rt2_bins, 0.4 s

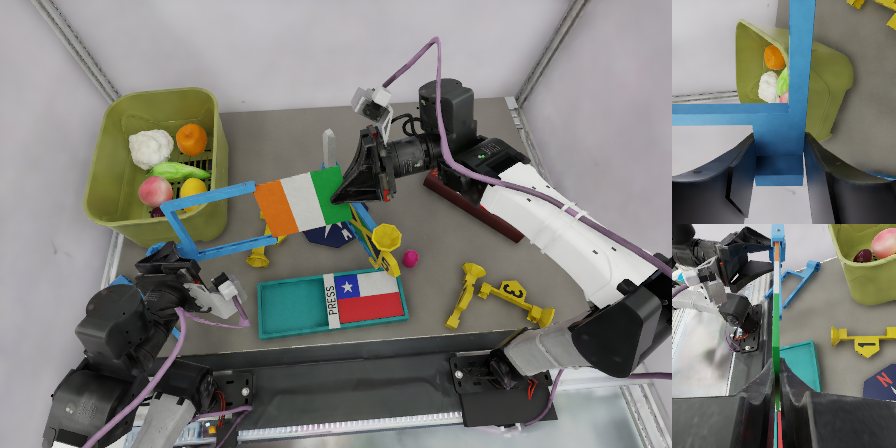R 263 12 332, -11 98 -16, 90 3 -43, 4. L 210 288 252, 89 -22 -39, -43 -17 -89, 40. Camera -33 32 816, 45 -3 -89, -7 -100 -1

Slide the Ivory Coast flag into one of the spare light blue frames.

0 125 151 125 128 129 128 255 128 128 128 128 127 129 255
